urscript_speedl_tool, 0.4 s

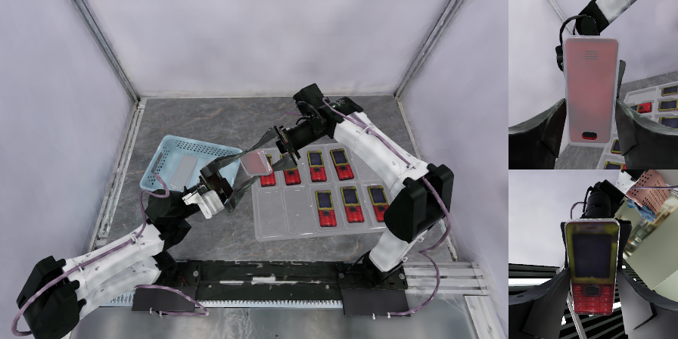R -1 531 332, -88 31 -34, 47 55 -69, 55. L -28 525 308, 86 -41 30, 50 56 -66, 60. Camera 857, -2 87 50, 100 3 0

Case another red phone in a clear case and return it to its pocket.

speedl(in_tool([0.000, -0.001, -0.001, 0.00, 0.00, 0.00]), a=5) # right
rq_move(142) # right
speedl(in_tool([-0.001, -0.003, -0.001, 0.00, 0.00, 0.00]), a=5) # left
rq_move(119) # left
